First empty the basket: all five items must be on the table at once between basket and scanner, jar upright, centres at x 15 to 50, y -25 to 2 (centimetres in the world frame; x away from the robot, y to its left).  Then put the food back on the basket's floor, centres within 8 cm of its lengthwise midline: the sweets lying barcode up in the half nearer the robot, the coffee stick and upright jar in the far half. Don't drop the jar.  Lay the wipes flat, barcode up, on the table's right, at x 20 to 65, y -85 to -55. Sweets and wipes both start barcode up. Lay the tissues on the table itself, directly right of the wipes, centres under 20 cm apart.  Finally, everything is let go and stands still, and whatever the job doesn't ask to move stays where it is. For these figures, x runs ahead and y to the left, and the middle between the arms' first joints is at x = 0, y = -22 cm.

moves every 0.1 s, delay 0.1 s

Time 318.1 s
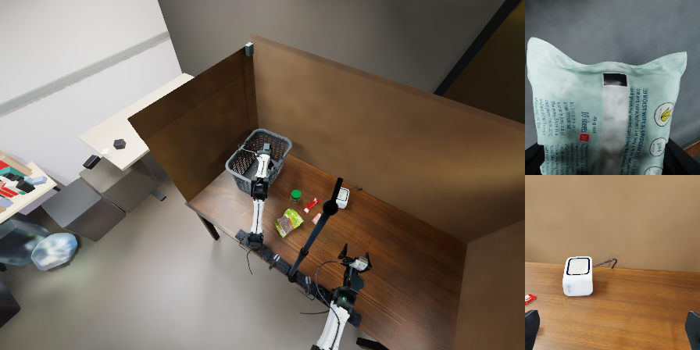C555 R622770315542499591591502458104 L505796459498597525584488552067

L501503500
L501504499
L501504499
L501504499
L501504499
L501504499
L501504499
L500504499
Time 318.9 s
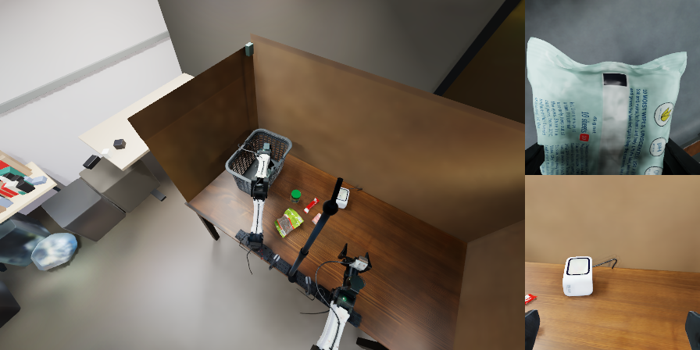C555 R622770315542499591591502458104 L505796459498597525584488553067

L496487496500502500500
L492470492502504499500
L487444487505508499500
L482422485510511498500
L480405482514513498500
L482402479516514497500
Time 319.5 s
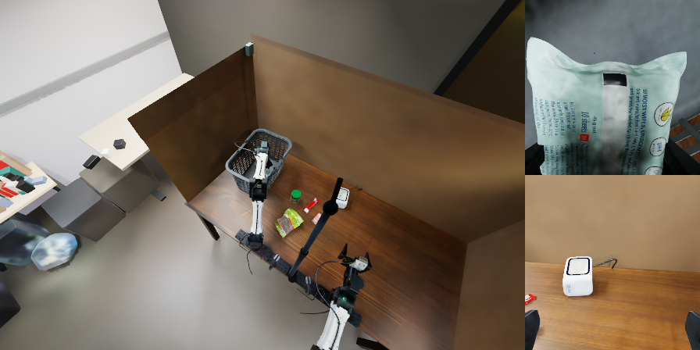C555 R622770315542499591591502458104 L499779451500597525587488548067

L488409473516516498500
L492417469516517498500
L502426459514519499500
L509431452514520500500
L524447443510521501500
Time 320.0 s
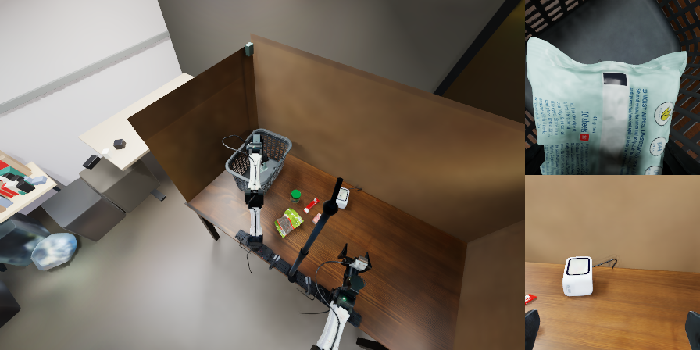C555 R622770315542499591591502458104 L496746437508590542593478530067

L536466435505522502500
L549491432498522504500
L553507435495522504500
L551520437493520505500
L547526438492518506500
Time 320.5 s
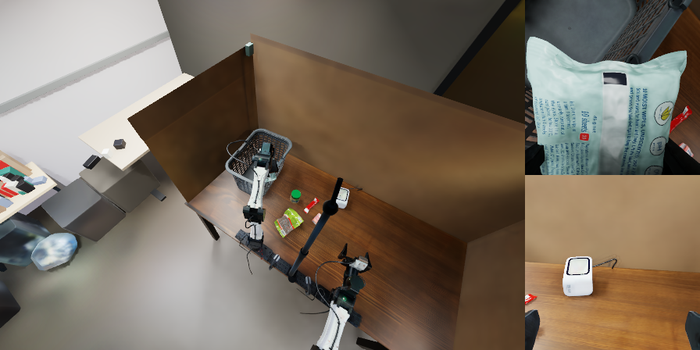C555 R622770315542499591591502458104 L515738409518590540598480501067

L545530440493516506500
L543532442494515506500
L541536444495514505500
L540538445495513505500
L539541445496512505500
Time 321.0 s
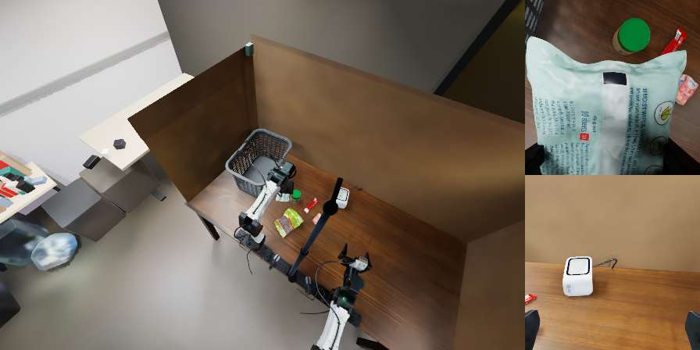C555 R622770315542499591591502458104 L535750382521594526596485475067

L539543446496512505500
L536545446496511504500
L535547446496511504500
L533549447497511504500
L532551447497511504500
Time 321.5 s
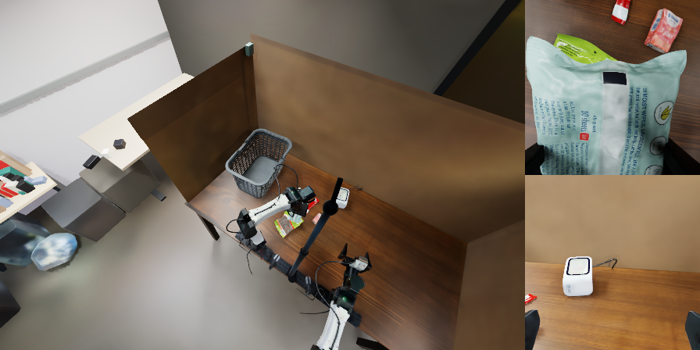C555 R622770315542499591591502458104 L554767358524596516587486453067

L529557450498510505500
L527564452498510506500
L521571458499510507500
L516575462500510506500
L509577472501508506500
